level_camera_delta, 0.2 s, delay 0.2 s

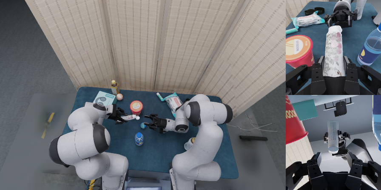R 32 1089 436, -97 -19 14, -10 -21 -97, 55. L -120 1089 452, 80 60 1, 2 0 -100, 38. Camera 1253, 1 85 52, 100 -1 0

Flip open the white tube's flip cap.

R498499500500500499501 L500500500500500500462
